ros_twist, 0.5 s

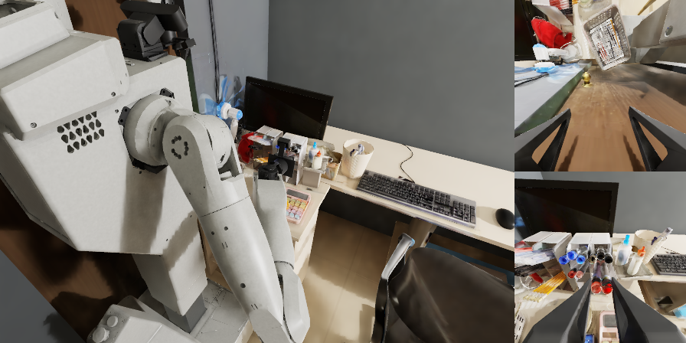R 470 -233 184, 97 5 -26, 5 -100 0, 30. L 393 213 489, -1 -3 -100, -100 1 1, 89. Camera -375 -568 832, 68 38 -62, 49 -87 0

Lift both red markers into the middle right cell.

right_twist: {linear: {x: 0.050, y: -0.001, z: -0.029}, angular: {x: 0.00, y: 0.00, z: 0.00}}
right_gripper: {position: 0.000}
left_twist: {linear: {x: 0.000, y: 0.000, z: 0.000}, angular: {x: 0.00, y: 0.00, z: 0.00}}
left_gripper: {position: 0.089}
